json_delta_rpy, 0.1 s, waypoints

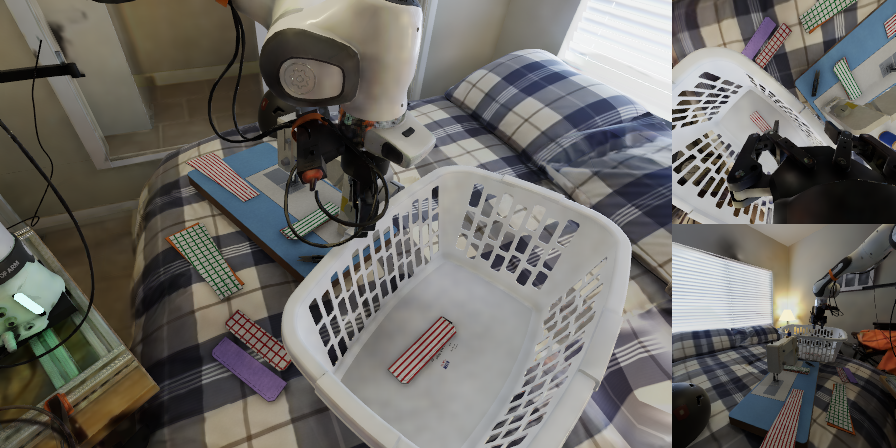R 463 -456 309, 3 7 -100, 70 71 7, 78. Camera 91 -713 732, 55 45 -70, 65 -76 2

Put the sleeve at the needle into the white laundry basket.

{"arm": {"position": {"x": -1.7, "y": 84.9, "z": -14.8}, "rotation": {"roll": -2.0, "pitch": 2.1, "yaw": -4.1}}}
